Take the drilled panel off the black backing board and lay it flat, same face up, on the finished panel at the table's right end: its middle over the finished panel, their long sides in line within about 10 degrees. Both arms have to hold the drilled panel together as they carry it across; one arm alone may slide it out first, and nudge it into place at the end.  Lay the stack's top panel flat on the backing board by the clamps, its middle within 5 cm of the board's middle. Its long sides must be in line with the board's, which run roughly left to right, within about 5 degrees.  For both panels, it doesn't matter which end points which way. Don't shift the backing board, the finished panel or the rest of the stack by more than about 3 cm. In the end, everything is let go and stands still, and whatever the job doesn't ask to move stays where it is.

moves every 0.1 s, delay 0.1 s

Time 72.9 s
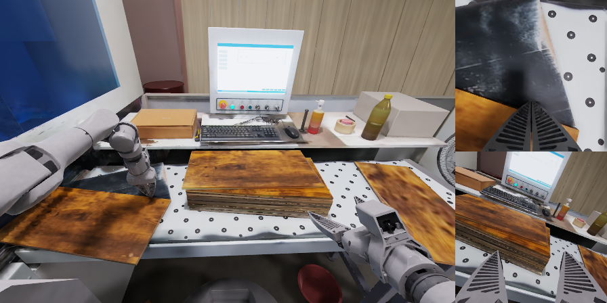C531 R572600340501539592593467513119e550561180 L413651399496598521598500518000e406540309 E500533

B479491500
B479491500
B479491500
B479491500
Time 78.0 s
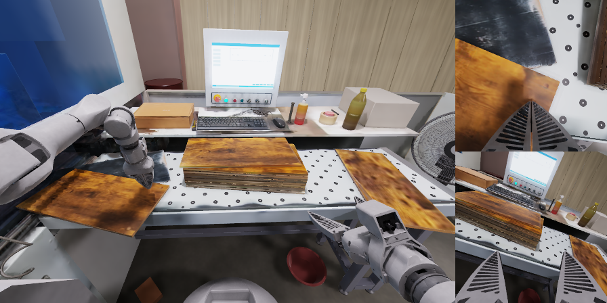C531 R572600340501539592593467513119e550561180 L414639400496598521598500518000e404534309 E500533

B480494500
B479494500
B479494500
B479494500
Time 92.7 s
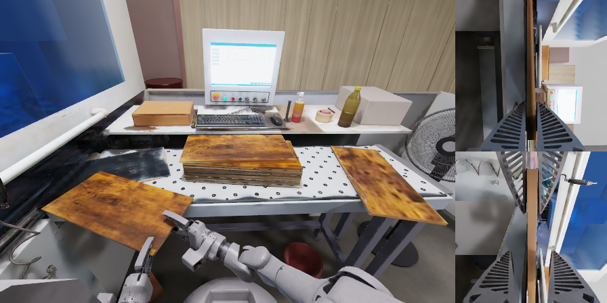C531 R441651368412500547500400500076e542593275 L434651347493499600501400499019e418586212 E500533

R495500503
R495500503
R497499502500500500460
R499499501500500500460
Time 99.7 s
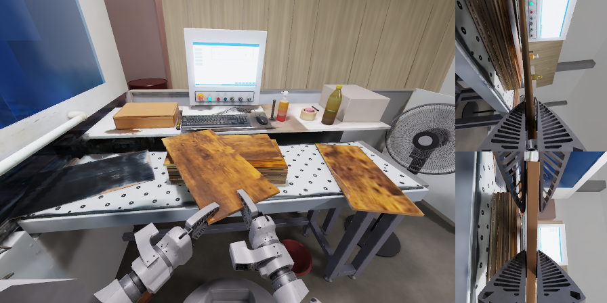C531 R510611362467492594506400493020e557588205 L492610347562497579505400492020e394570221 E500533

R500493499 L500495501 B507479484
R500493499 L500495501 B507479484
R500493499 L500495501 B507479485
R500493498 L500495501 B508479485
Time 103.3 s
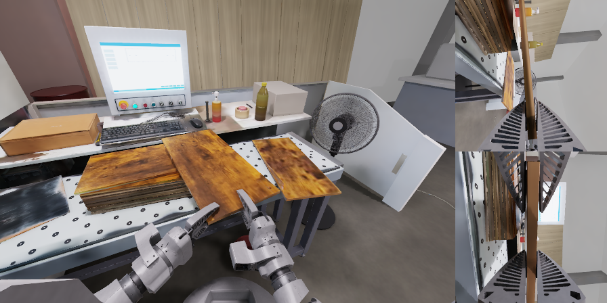C531 R510611362467492594506400493020e557588205 L492610348562497579505400492020e394570221 E500533

R500493499 L500495501 B507479484
R500493498 L500495501 B506479484
R500493498 L500495501 B506479484
R500493499 L500495501 B506479484
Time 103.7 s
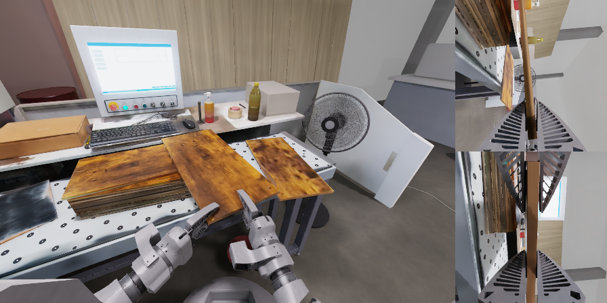C531 R510611362467492594506400493020e557588205 L492610348562497579505400492020e394570221 E500533

R500493499 L500495501 B505479485
R500493499 L500495501 B505479485
R500493499 L500495501 B505479485
R500493499 L500495501 B505479484
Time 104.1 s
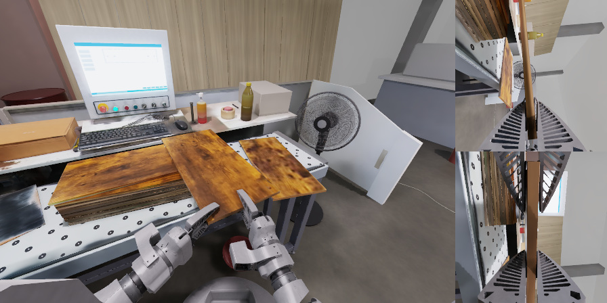C531 R510611362467492594506400493020e557588205 L492610348562497579505400492020e394570221 E500533

R500493498 L500495501 B505479484
R500493498 L500495501 B506478484
R500493499 L500495501 B506478485
R500493499 L500495501 B506478485
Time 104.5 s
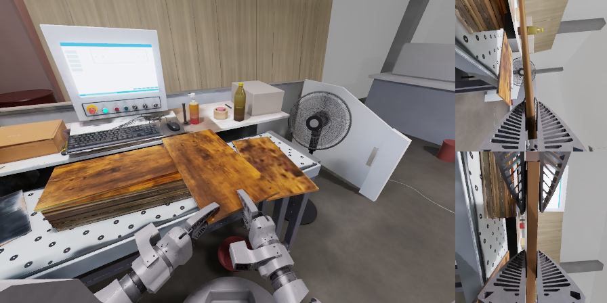C531 R510611362467492594506400493020e557588205 L492610348562497579505400492020e394570221 E500533

R500493499 L500495501 B506478485
R500493499 L500495501 B505478484
R500493499 L500495501 B505478484
R500493498 L500495501 B505479484
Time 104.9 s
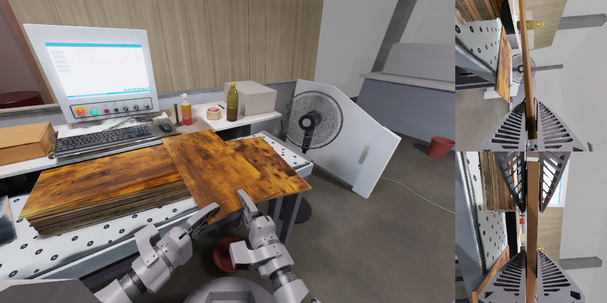C531 R510611362467492594506400493020e557588205 L492610348562497579505400492020e394570221 E500533

R500493498 L500495501 B505479485
R500493499 L500495501 B505479485
R500493499 L500495501 B505479485
R500493499 L500495501 B506478485
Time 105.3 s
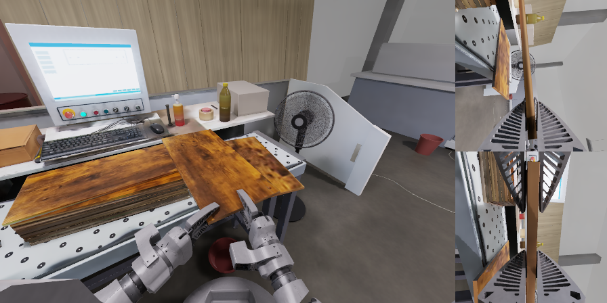C531 R510611362467492594506400493020e557588205 L492610348562497579505400492020e394570221 E500533

R500493499 L500495501 B506478484
R500493499 L500495501 B506478484
R500493498 L500495501 B504483489
R500493498 L500495501 B503488493
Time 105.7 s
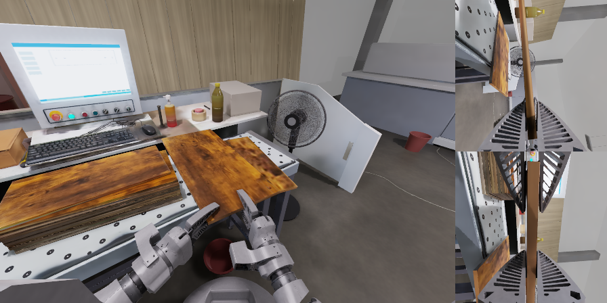C531 R510611362467492594506400493020e557588205 L492610348562497579505400492020e394570220 E500533

R500493499 L500495501 B501492497
R500493499 L500495501
R500493499 L500495501
R500493499 L500495501
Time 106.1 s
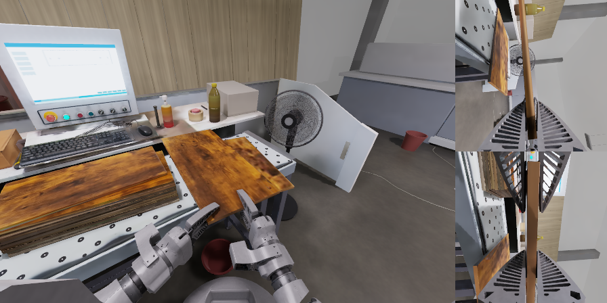C531 R510611362467492594506400493020e557589205 L492610348562497579505400492020e395570221 E500533

R500493499 L500495501
R511493507502501498490 L510495511
R522493516502502498490 L520495521501502499490
R528494522502502498490 L526495527501503499490
R529493524502502498490 L527494528501504499490
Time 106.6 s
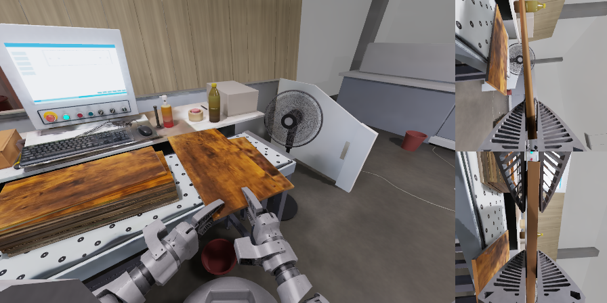C531 R517611367470492595505400493020e557590208 L498610353563497577505400492020e397575226 E500533

R529492524502502497490 L527494529502504499490
R519492516502501497490 L518493520502502499490
R520493516502501498490 L518495520502502499490
R525496519501502498490 L523498524501503499490
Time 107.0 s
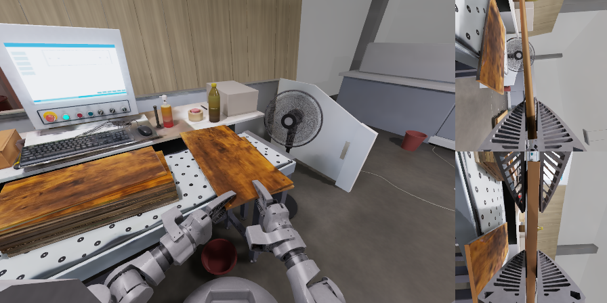C531 R525611375472491596504400492020e559593214 L506611362566496575503400491020e401582235 E500533

R529496523501502498490 L528497528501503499490
R520493515502501498490 L518495520
R518499514502501498490 L517501519502502499490
R523506517502501498490 L521508522
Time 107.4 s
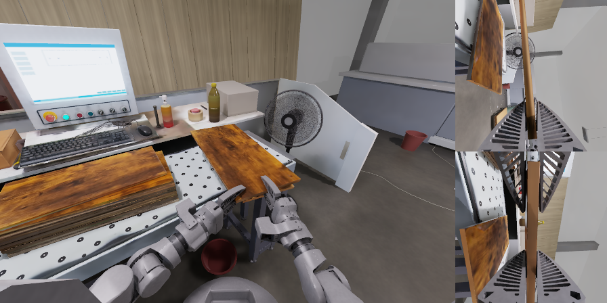C531 R534613382476492597503400493020e561596220 L514613370569496573503400492020e406587245 E500533

R526508521502501498490 L525509525501502499490
R517499514502500498490 L516501518
R515503512502500498490 L514505516
R518512514502500498490 L517514517502501499490
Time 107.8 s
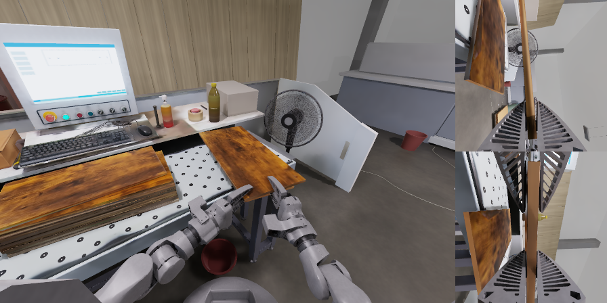C531 R542619389478492597503400493020e563598227 L522618377570496571502400492020e413591253 E500533

R520518516 L520519520
R514507512503500498490 L513509515
R513508511 L512509515
R516514513 L515516516502501499490
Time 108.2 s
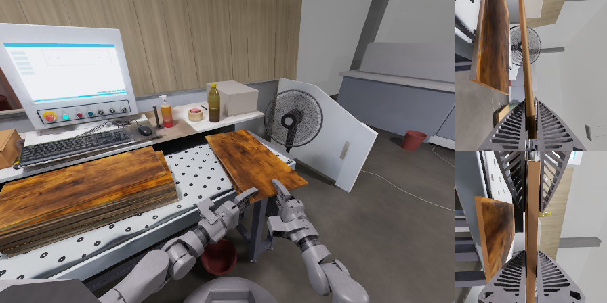C531 R547627394479492597502400492020e564600235 L527627382571496571503400492020e420593262 E500533

R519519515501500499490 L519521519
R514508511 L513509515e521503518
R508508507 L508509510
R505512504503499499490 L505514507
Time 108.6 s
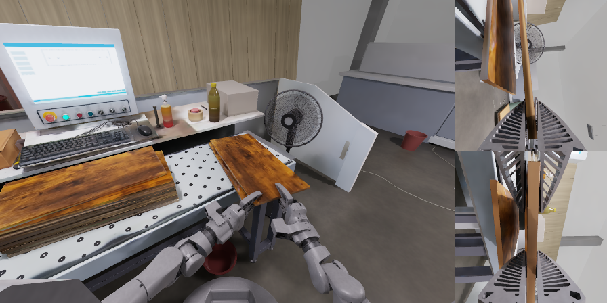C531 R553636398480492598502400493020e565601243 L533636387571496570503400491020e427594269 E500533

R504515504 L504516507
R503508504 L503510507
R503504504 L502506506
R503503503 L502504506
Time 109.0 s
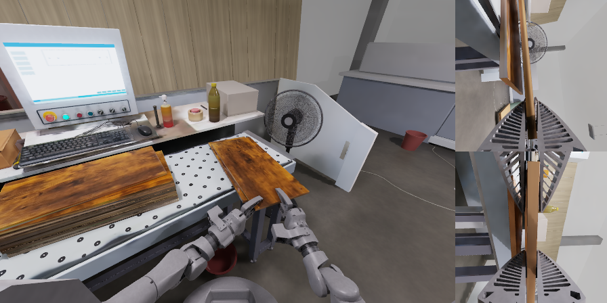C531 R554645399480492598502400493020e564601248 L534644387571496570503400492020e432594274 E500533

R501498502 L501499505
R501495501501499498490 L500496504501500499490
R500495501 L500496503500500498490
R500497500499499497490 L500499503499500498490
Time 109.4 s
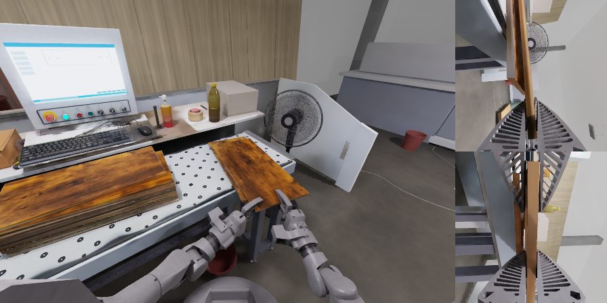C531 R554646400479493598502400493020e564601251 L534646388572496570503400492020e434593277 E500533

R500498500 L500499503499500498490
R501498499500499498490 L500499502499500498490
R501500499499499498490 L500501502
R500501499498499498490 L500502502498499498490
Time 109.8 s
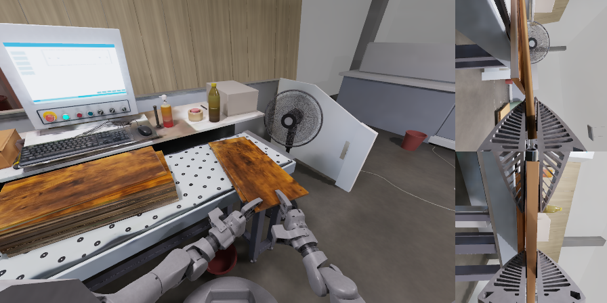C531 R554647400479495598501400495020e565601250 L534647388572496570501400494019e435593278 E500533

R500502499 L500502502
hold
R500498499
R500496499 L499498502
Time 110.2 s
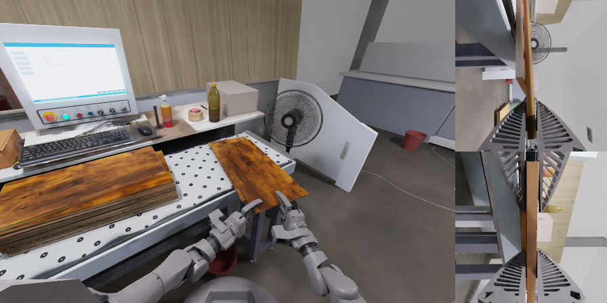C531 R554649400479497598500400497020e565601250 L534648388571497570500400495019e436593278 E500533

R500496499 L499498502
R500497499 L499498502
R500497499 L499498501
R500496499 L499498501
R500496499 L499498502
R500496499500499498540 L499498501500500500540
R500496499500499498540 L500498501500500500540
R500497499500499498535 L500499501500500500535
R502500498500500498510 L499502501499500500509
